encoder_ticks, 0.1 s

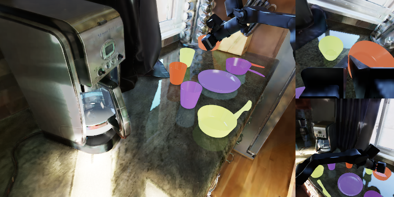R joints -32 128 123 -36 -16 -31, 542 -278 138, 76 -15 -63, 1 -97 24, 1. Camera 188 545 427, 52 -60 -60, -75 -66 2
1689,3504,3447,1639,1869,1693,1

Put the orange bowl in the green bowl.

1690,3503,3450,1638,1871,1694,0
